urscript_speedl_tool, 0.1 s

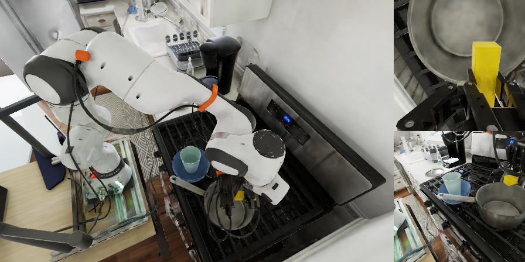R 172 670 241, 7 100 4, -1 -4 100, 27. Camera 867, 0 78 62, 100 0 0

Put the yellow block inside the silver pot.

speedl(in_tool([0.056, -0.033, 0.229, 0.11, -0.03, 0.43]), a=5)
rq_move(254)
